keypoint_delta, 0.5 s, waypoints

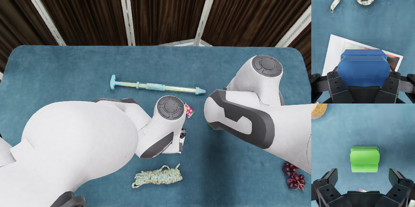R 262 752 257, 0 100 0, -25 0 -97, 85. L 47 823 172, 1 100 -2, -100 1 -1, 60. Camera 854, 1 93 36, 100 -1 0

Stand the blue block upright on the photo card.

R500500500 L506507507537498504457501505
